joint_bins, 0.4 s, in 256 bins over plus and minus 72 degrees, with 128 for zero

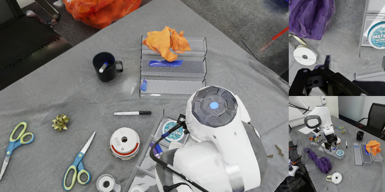R joints 2 20 -33 -130 -6 155 40, 473 -327 153, 1 -26 -97, 91 40 -10, 88. Camera 425 -63 804, 35 -29 -89, -64 -77 0

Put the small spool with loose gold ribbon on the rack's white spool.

90 141 145 141 153 120 75 255
